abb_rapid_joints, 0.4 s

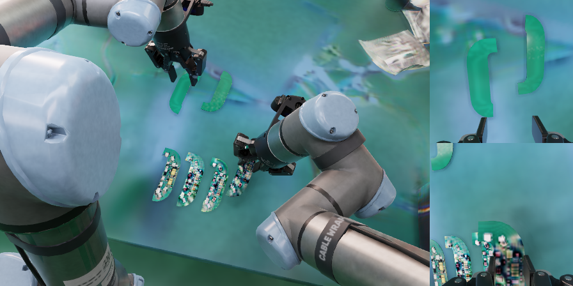R joints -39 -90 -139 -25 97 62, 354 -34 79, 10 30 -95, -17 -94 -31, 33. L joints -86 -105 -107 -65 78 14, 521 152 102, -10 -21 -97, -16 -96 23, 51. Camera -2 3 861, 44 5 -89, 20 -98 4
T_ROB_R: MoveAbsJ [-39.2,-89.9,-138.6,-24.6,96.5,62.0], vmax, fine, tool0;
T_ROB_R: g_MoveTo 32.6;
T_ROB_L: MoveAbsJ [-86.2,-105.0,-107.1,-65.0,78.3,14.4], vmax, fine, tool0;
T_ROB_L: g_MoveTo 50.9;

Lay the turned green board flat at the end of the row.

T_ROB_R: MoveAbsJ [-33.0,-98.0,-132.3,-40.0,90.0,61.5], vmax, fine, tool0;
T_ROB_R: g_MoveTo 17.4;
T_ROB_L: MoveAbsJ [-90.2,-108.7,-109.9,-51.7,90.2,6.7], vmax, fine, tool0;
T_ROB_L: g_MoveTo 51.0;
